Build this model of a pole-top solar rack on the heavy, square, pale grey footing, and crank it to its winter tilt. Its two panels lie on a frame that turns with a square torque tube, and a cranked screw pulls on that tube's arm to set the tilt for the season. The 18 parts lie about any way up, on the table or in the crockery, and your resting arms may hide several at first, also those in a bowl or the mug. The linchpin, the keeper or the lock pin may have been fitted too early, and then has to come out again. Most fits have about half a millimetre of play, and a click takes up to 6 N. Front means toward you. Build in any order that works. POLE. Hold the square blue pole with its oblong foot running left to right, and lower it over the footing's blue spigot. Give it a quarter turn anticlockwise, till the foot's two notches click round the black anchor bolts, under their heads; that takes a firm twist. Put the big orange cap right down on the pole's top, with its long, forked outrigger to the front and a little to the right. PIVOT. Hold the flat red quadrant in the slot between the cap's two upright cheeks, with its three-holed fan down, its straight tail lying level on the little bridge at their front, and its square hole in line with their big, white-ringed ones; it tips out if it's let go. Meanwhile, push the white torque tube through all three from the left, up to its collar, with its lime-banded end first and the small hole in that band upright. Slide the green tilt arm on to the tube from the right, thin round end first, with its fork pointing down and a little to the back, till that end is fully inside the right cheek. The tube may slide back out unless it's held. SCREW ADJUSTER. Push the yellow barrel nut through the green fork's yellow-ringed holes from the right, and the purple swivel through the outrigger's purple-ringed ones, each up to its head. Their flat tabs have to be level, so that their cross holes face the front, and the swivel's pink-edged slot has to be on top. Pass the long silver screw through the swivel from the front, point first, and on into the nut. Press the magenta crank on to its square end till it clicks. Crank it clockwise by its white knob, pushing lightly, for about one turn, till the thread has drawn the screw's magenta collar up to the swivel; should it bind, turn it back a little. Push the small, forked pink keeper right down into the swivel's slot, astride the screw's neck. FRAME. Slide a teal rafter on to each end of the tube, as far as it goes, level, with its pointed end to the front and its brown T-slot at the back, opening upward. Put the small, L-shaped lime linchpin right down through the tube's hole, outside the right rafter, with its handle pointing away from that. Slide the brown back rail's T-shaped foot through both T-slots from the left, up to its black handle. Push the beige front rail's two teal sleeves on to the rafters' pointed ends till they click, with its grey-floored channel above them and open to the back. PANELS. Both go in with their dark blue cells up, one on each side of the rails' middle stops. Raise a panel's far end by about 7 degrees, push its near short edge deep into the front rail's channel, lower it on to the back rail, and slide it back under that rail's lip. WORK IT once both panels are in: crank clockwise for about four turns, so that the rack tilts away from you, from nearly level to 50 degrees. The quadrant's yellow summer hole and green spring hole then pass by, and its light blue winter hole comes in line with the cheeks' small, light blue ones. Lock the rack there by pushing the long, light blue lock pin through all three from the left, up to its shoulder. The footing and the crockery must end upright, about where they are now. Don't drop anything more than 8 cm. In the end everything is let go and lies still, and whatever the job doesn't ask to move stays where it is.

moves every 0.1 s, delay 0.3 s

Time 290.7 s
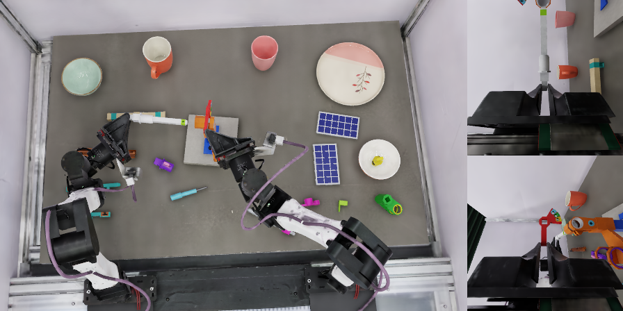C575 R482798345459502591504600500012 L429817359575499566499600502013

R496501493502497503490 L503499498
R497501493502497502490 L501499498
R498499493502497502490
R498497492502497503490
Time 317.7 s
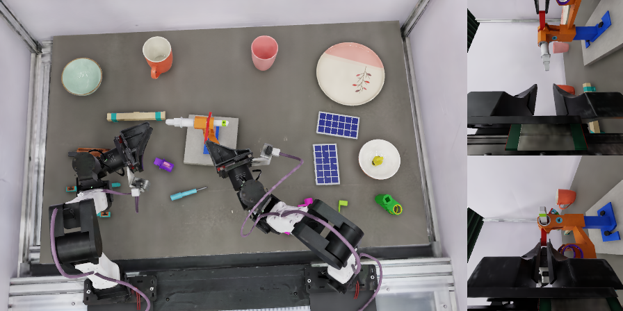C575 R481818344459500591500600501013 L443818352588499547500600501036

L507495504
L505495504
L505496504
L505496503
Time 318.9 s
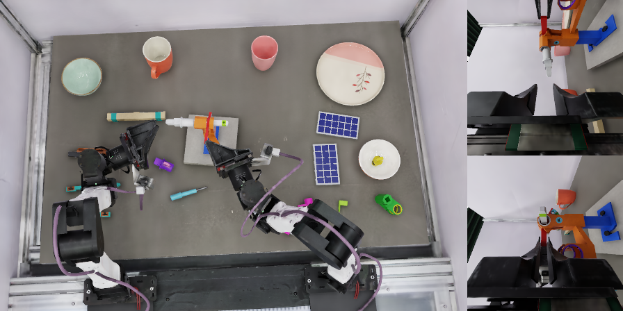C575 R481818344459500591500600501013 L447817353589499545500600502036

L501498501502500499500
L502498501
L502499501
L503498500502500498500
L502498501
L502499501501500497500
L502498501
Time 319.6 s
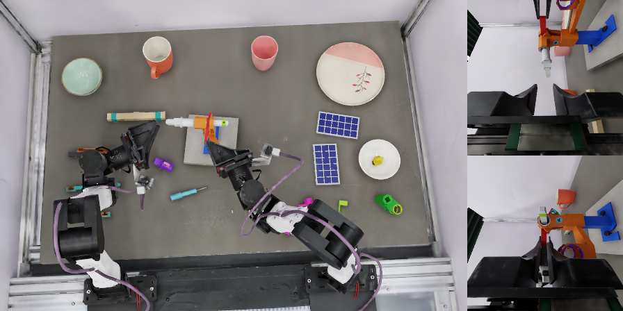C575 R481818344459500591500600501013 L447817354589498545501600503036

L502496501502500498500
L503496501502500498500
L503497501502500498500
L503498502502500497500
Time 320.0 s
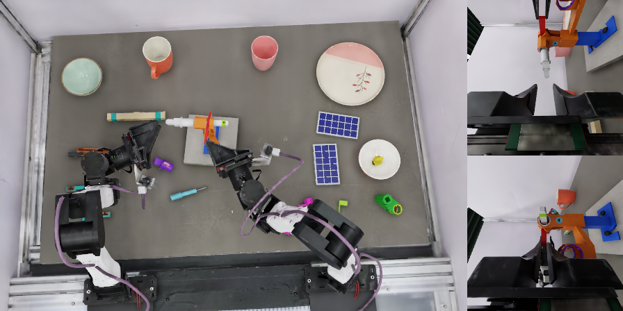C575 R481818344459500591500600501013 L448818354589496544503600503036

L504499503501499497500
L505499504501499497500
L507499505
L508498506
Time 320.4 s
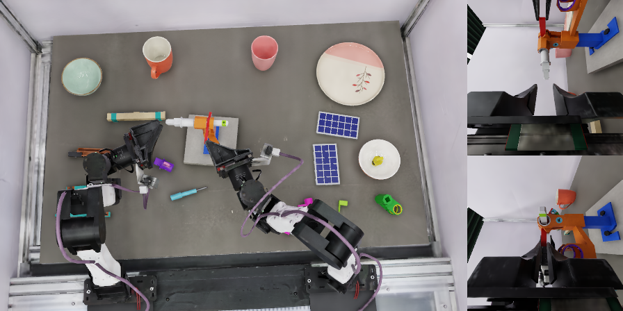C575 R481818344459500591500600501013 L449819355590494544505600503036

L507498506
L507498505
L507496504
L507497504
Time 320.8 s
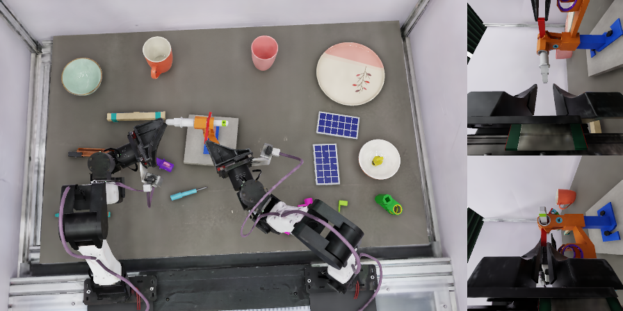C575 R481818344459500591500600501013 L452820356590493544506600503036

L506498503
L503499503
L500499502
L499499502
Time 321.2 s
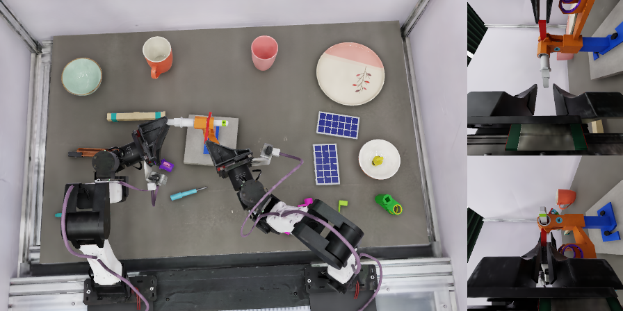C575 R481818344459500591500600501013 L455819357590492543507600504036

L499499502
L499498501
L499498501
L499498501
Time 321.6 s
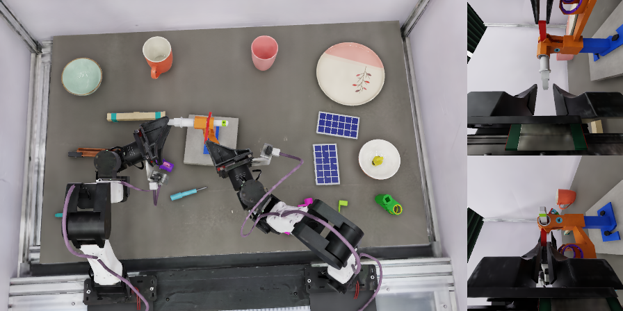C575 R481818344459500591500600501013 L455819357589492544507600503036

L499498500
L500497500
L500496500
L500496499
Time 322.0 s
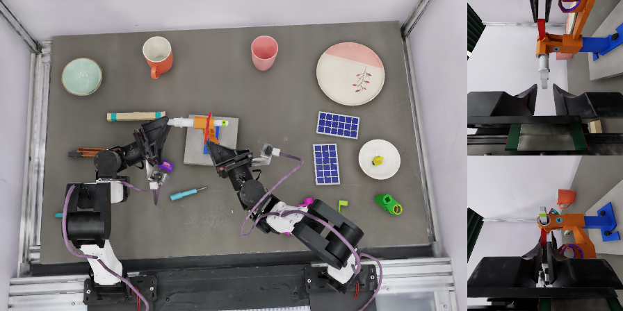C575 R481818344459500591500600501013 L455820357589492545507600503036

L500496499
L500496499
L500496499
L500498499501501500464
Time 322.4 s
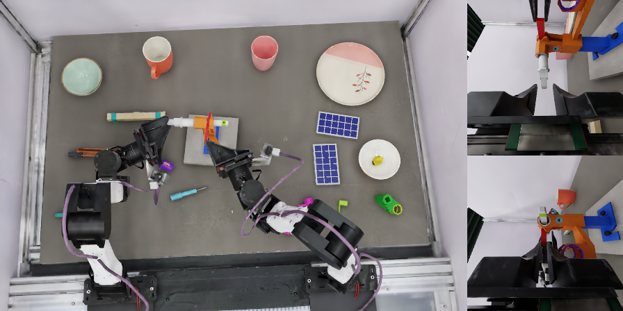C575 R481818344459500591500600501013 L455820357589493545507600503036

L500499499500501500464
L500500500500501500477
L500500500500501500488
L500500500500501500488
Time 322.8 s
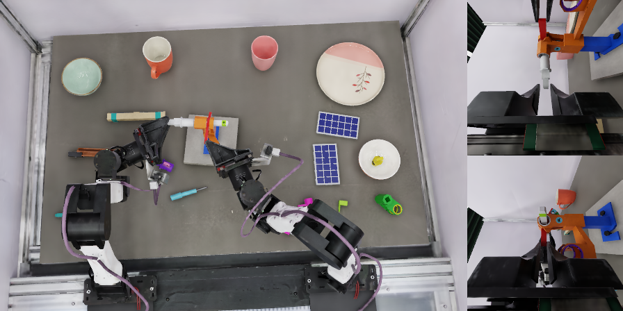C575 R481818344459500591500600501013 L455819357589492545507600504018

L500500500500501500488
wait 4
L500500500500499501490
L499501501500498501490
L499500501500497502490
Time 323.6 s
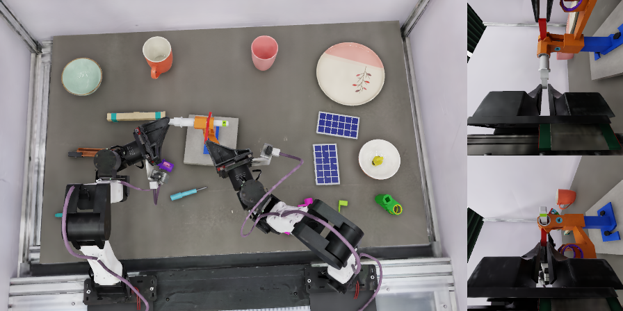C575 R481818344459500591500600501013 L455819357589492544507600504012

L499500501500496502490
L499500501500495503490
L499500501500494503490
L498500501500493503490
L497500501500493503490
L497499500501493502490
